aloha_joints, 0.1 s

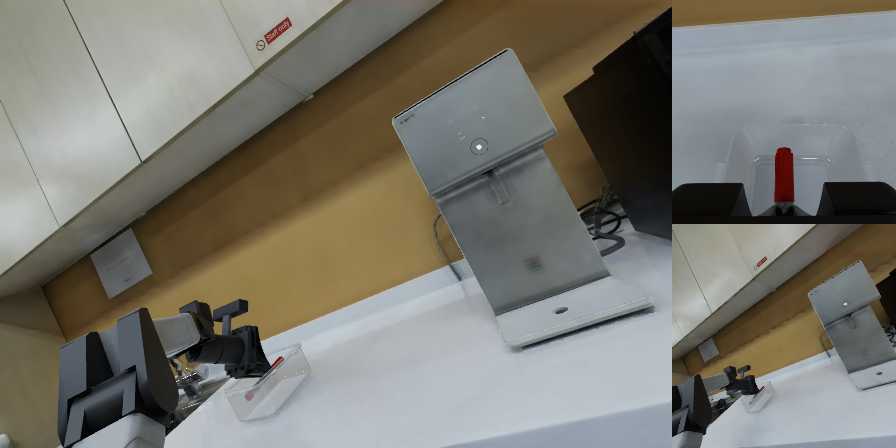R joints 31 136 128 -31 29 23, 560 262 57, 83 -6 -55, -9 -100 -2, 13. Camera -49 -292 267, 93 36 4, 34 -83 -45
[0.546, 2.372, 2.233, -0.542, 0.505, 0.400, 0.18]

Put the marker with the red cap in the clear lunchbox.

[0.539, 2.390, 2.190, -0.520, 0.497, 0.414, 0.00]
